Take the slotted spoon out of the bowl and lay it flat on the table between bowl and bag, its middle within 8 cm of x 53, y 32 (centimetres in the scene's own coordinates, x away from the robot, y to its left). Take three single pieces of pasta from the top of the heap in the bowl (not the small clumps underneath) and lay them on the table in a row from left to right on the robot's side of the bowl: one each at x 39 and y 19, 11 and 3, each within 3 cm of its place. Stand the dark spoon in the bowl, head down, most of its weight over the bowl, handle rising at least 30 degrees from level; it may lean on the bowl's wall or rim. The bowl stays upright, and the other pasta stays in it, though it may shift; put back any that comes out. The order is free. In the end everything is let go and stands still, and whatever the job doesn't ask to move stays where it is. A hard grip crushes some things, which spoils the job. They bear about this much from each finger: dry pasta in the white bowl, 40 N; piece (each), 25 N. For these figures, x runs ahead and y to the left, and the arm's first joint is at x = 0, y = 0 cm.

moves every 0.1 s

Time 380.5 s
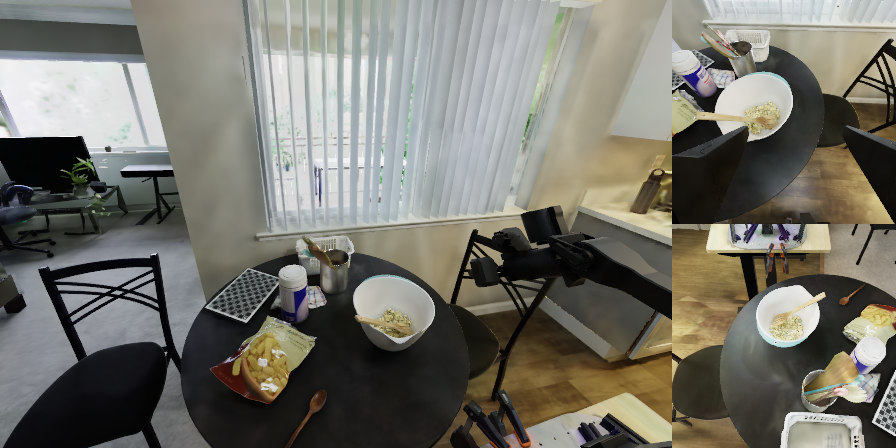C525 R595597392479564574596501526087

R494504501498503502494
R488508503495506505495
R476516506490512510495
R467523509487516513500
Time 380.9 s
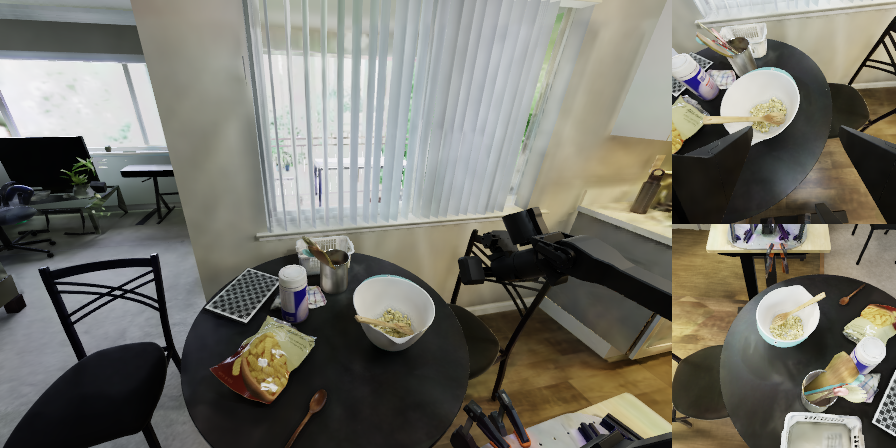C525 R588602394481569570598511515076

R457529510484520516492
R455530511482522518500
R451531511481523519491
R452531512481523518500
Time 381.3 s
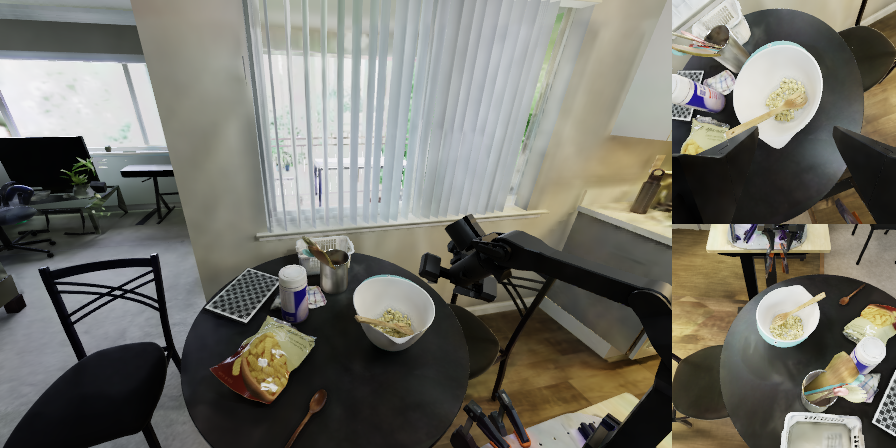C525 R572613397484580558594531484069

R452531511482523518492
R452532510481523519500
R451532511481523519491
R450531511482523519500
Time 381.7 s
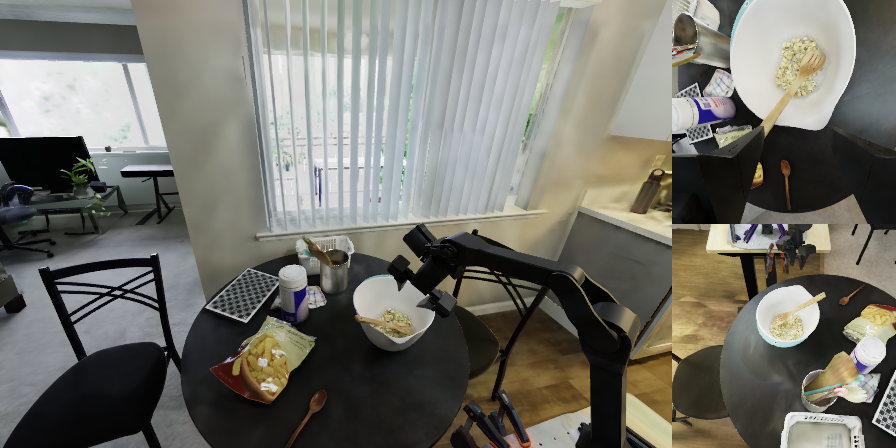C525 R550629402479589540569542442054

R451530511482523518492
R451531511481522518500
R454527511483521517500
R458526510484520516500
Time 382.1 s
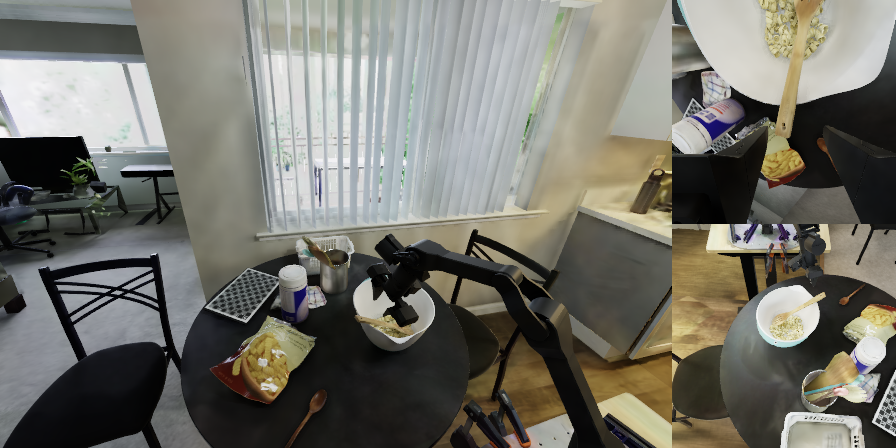C525 R531641406468591526537537415050

R470518507489514511500
R480512504493509507500
R490505502497504504500
R497502501
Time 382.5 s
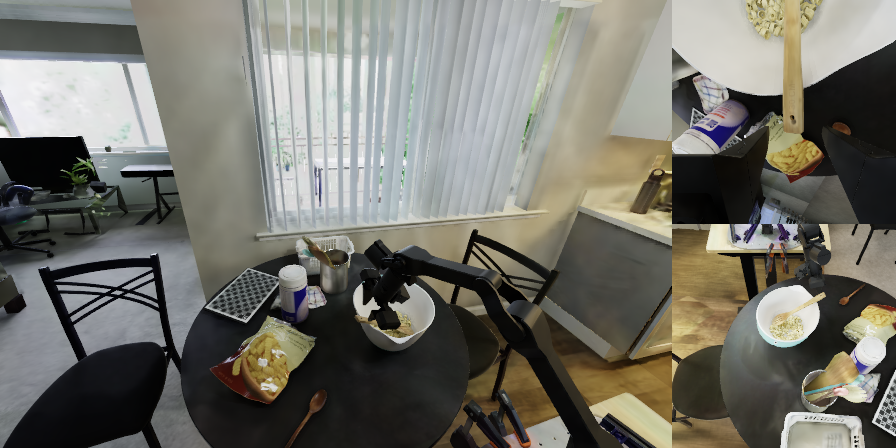C525 R524646407463591522523531408049

hold
hold
hold
R498504502501500500493
R496509503501500500493
